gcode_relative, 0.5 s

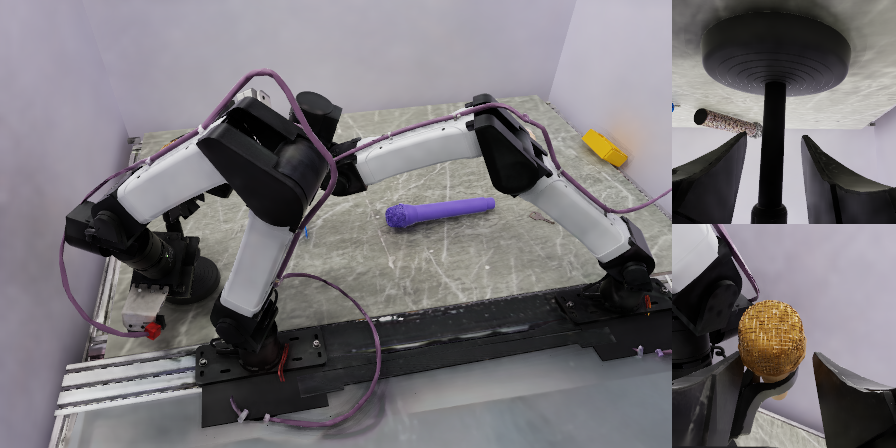R 170 383 272, -20 94 28, 85 3 52, 58. L 190 423 68, 48 -15 -87, 26 96 -2, 46. Camera -489 273 687, 75 -13 -65, -18 -98 -1

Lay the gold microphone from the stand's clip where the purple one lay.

T1 G91 G1 X-1.6 Y15.8 Z0.9 A-0.4 B0.1 C0.0 S58.2
T2 G91 G1 X0.1 Y0.1 Z0.5 A0.4 B-0.1 C0.1 S44.8
